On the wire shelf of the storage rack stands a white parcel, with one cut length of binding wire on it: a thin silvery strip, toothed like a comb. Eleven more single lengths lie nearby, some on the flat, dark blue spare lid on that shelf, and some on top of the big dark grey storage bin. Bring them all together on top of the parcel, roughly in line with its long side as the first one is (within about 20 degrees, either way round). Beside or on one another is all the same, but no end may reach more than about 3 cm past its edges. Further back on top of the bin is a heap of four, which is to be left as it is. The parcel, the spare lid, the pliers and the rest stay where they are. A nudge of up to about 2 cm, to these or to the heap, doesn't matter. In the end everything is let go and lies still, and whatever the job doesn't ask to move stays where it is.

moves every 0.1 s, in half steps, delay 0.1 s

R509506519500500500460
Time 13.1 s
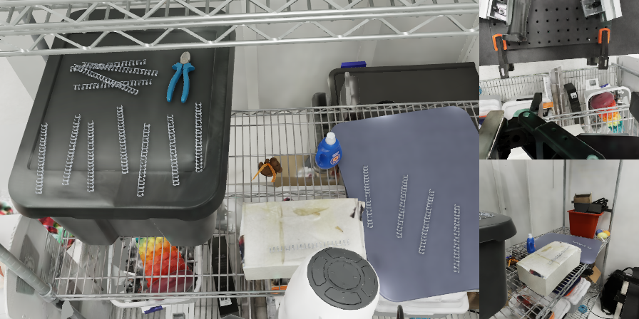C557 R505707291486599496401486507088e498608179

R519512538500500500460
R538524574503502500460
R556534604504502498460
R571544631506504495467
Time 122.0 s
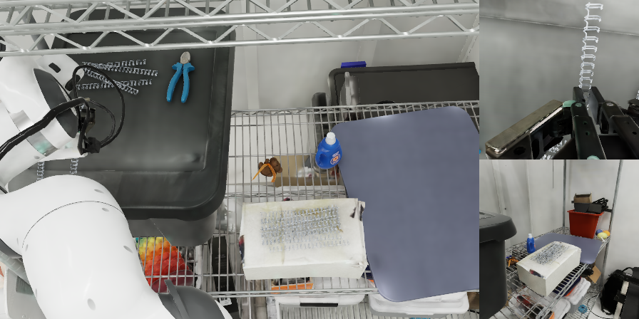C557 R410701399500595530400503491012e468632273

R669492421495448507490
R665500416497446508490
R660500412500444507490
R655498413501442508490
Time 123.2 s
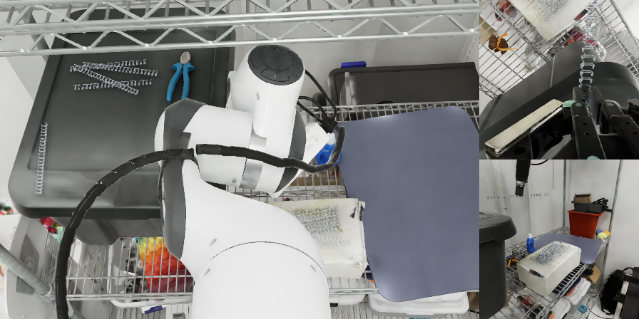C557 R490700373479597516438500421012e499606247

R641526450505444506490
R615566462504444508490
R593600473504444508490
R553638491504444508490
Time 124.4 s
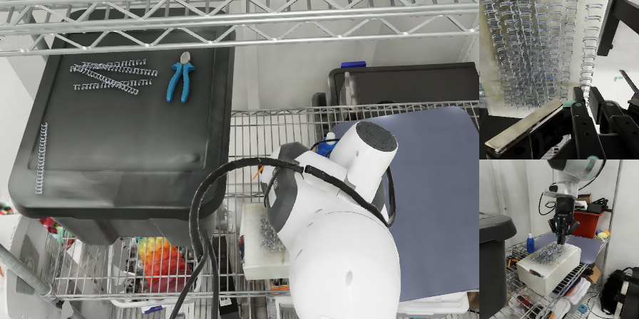C557 R518747358471596492512496401012e511619266

R508544537509492501490
R509530536510496500490
R507522535510498500490
R507512535510498500490
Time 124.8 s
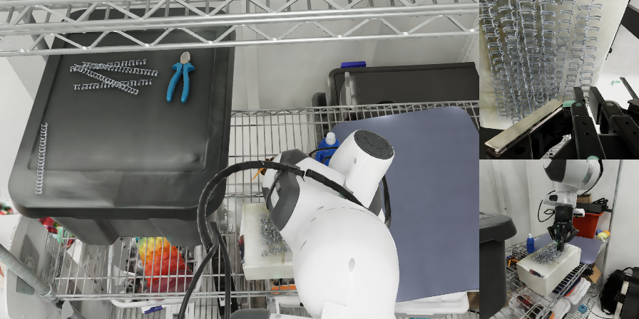C557 R518754359471595491516496401012e513622269

R507506532509498501490
R507502532509498501490
R507502532507500500490
R507502532507500500490
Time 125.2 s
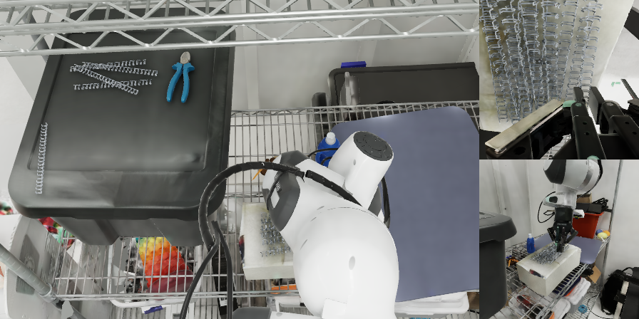C557 R518755359471595492516496401012e513623270

R505502531507500500490
R506502526507500500490
R506504516
R504502508
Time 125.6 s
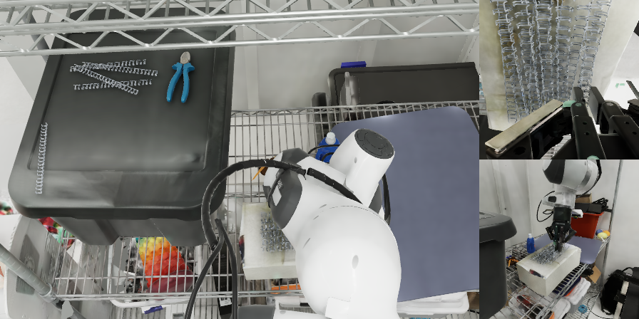C557 R518755362471596494516499401012e514624271

hold
hold
hold
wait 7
R500498497500500500520
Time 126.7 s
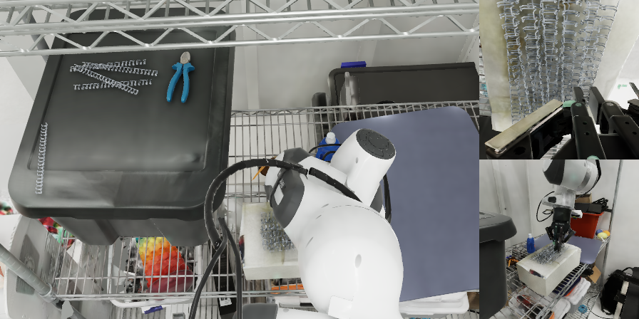C557 R519756363471596495516500401012e514624271

R500498497500500500520
R500498497500500500520
R500498497500500500511
hold
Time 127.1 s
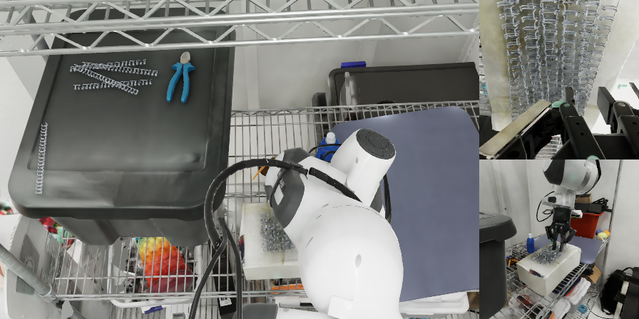C557 R519756363471596495516500401031e514624271

hold
hold
hold
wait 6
R500476500
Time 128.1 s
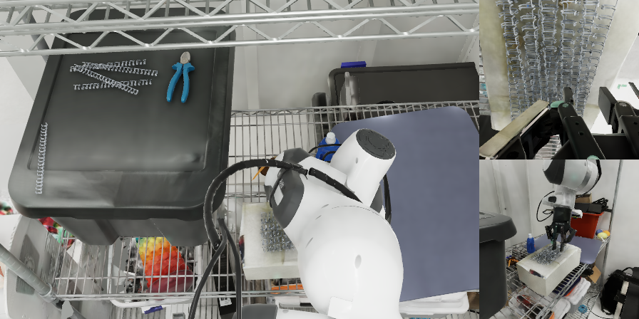C557 R519755363471596495516500401032e514624271

R499452502
R497408500500506500500
R493370495499512502500
R491334491496524502500
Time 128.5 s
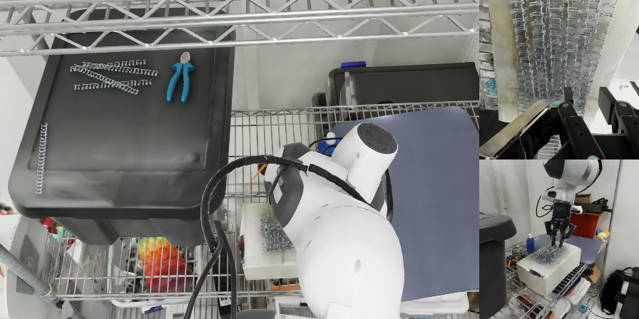C557 R519749364472596497516502401032e513621268

R488312489495532504500
R474306489497542505500
R461308492498548506500
R421334501497552508500
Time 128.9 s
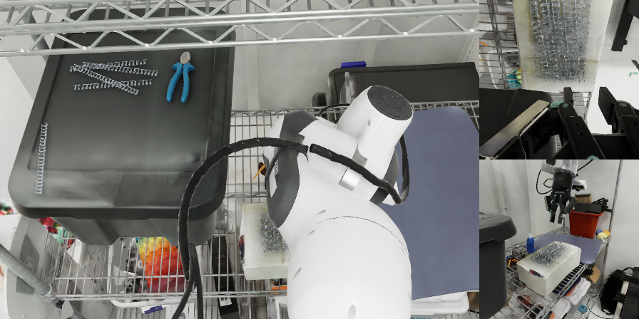C557 R518722365471596502502503400032e509612257

R388358506497552508500
R348406515496552509500
R323442522494552508500
R313476529497552508500
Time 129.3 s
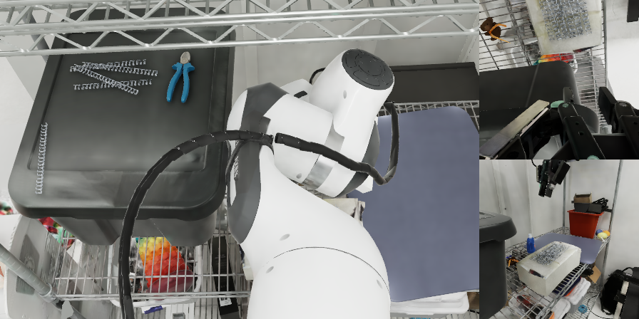C557 R503699367471595510478504403032e503606246

R314496537498554506500
R317506540500556507500
R325508540499556504500
R328506542500554503500
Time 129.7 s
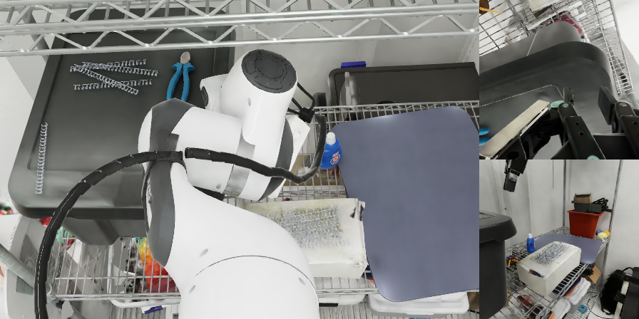C557 R473697371471594518454503411032e497605244

R327506547500554503500
R325508553500554503500
R324508559500554503500
R321508566500554503500
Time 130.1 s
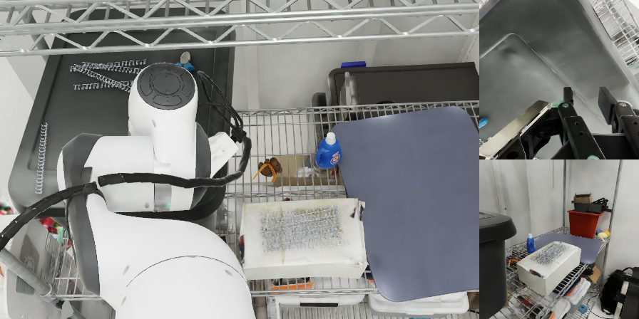C557 R446697374475594525434503425032e491606246

R317508571501554506500
R316510576501554506500
R317512579501554506500
R330518578502554504500
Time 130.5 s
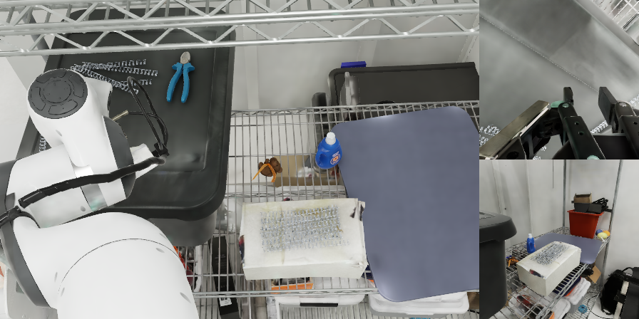C557 R418696379480593532417502444032e483611254

R342524574500556503500
R371540571497550500500
R393554569498546499500
R429566562500536497500
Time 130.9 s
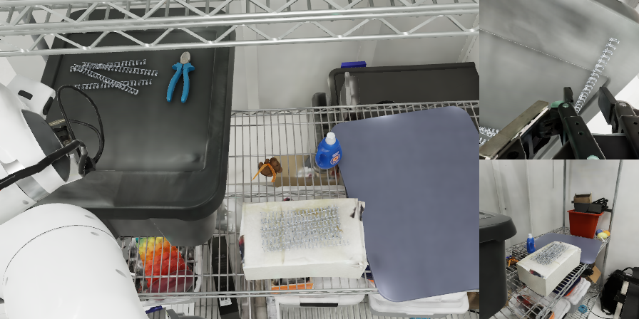C557 R394698384485592537407499464032e471620262

R455576556500530497500
R479570547500520497500
R492562539499514494500
R498546530501510496500
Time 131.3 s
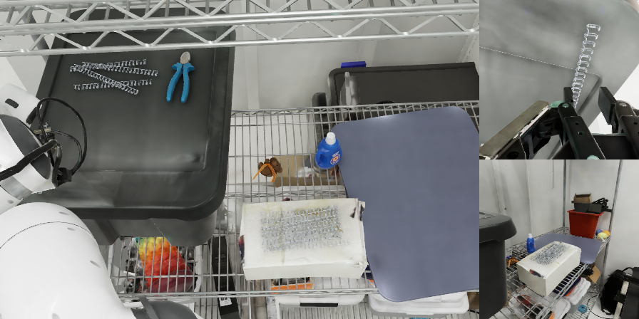C557 R386707389488592538403498474032e463629268

R497534525501510496500
R496524519502508497500
R494518518502508497500
R496516517501508498500
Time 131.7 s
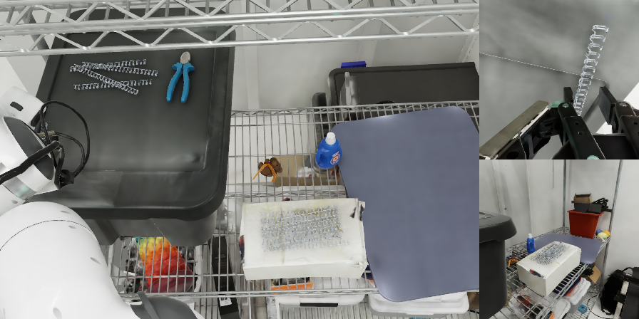C557 R387710390490592537403499476032e462632270

R497514518501506498500
R497516518501506498500
R497516518501506498500
R497516515500506497500
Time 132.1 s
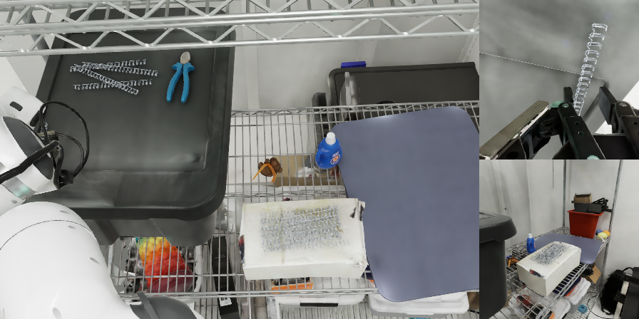C557 R386710391490592538403499476032e462632270

R497512510
R499506504
hold
R502496497
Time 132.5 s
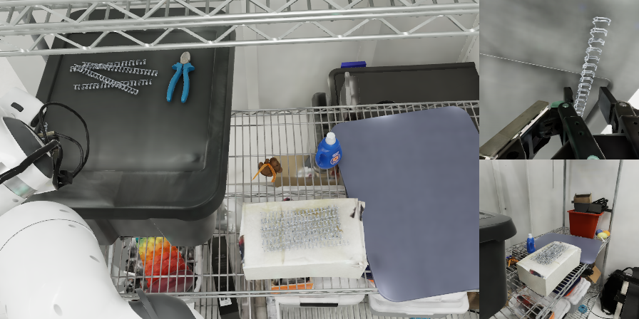C557 R386713393491592538402499479032e461635272

R503494495
R503496495
R503500495
R503500495
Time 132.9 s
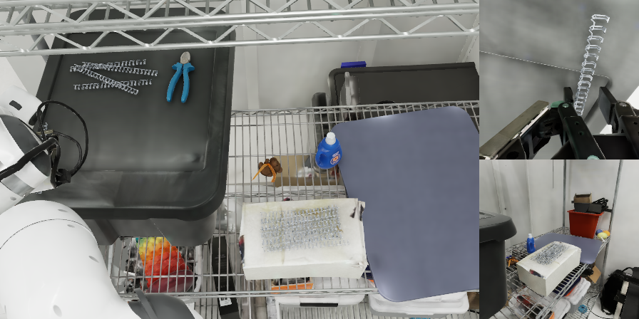C557 R386712393492592538402500479032e461635272

R503500495
R502500497
R502500497
R502500497
R502502497500500500468
R502506497500500500468
R502504497500500500470
